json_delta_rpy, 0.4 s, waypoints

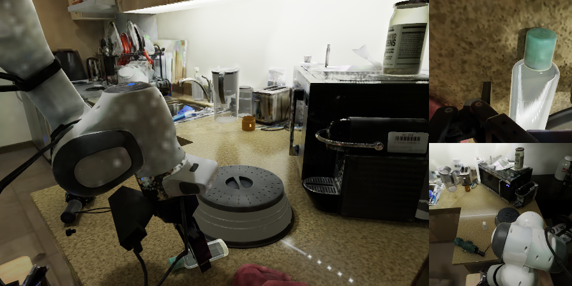R 369 -136 17, 24 -7 -97, 28 96 0, 74. Camera 101 -495 409, 62 70 -34, 74 -67 -2

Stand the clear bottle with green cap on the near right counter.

{"arm": {"position": {"x": -2.1, "y": 0.1, "z": 0.0}, "rotation": {"roll": 0.5, "pitch": -0.1, "yaw": -0.1}, "grip": 0.39}}
